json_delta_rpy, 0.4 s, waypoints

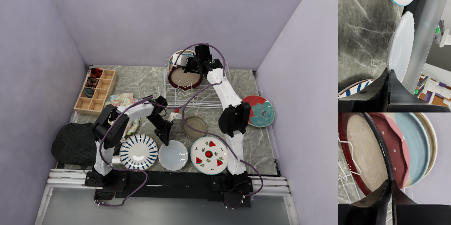R 576 -94 213, 60 46 -66, 77 -11 63, 8. L 180 14 87, -52 -65 -55, -50 -29 82, 4. Camera -126 11 985, 47 0 -88, 3 -100 2

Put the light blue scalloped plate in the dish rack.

{"right": {"position": {"x": 7.6, "y": -5.2, "z": 18.4}, "rotation": {"roll": 0.0, "pitch": -3.7, "yaw": -0.4}, "grip": 0.25}, "left": {"position": {"x": 0.1, "y": 0.8, "z": -2.0}, "rotation": {"roll": 0.1, "pitch": 0.2, "yaw": 0.1}, "grip": 0.00}}
